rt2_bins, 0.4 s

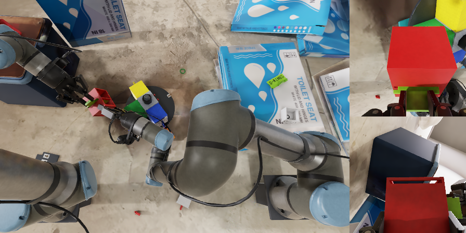R 362 293 247, 49 86 -12, -31 30 90, 73. L 368 345 298, -36 -59 -72, 46 -79 41, 30. Camera 75 7 945, 33 -1 -94, -1 -100 1

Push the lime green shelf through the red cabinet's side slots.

0 128 128 128 128 128 128 161 129 127 126 128 128 128 255
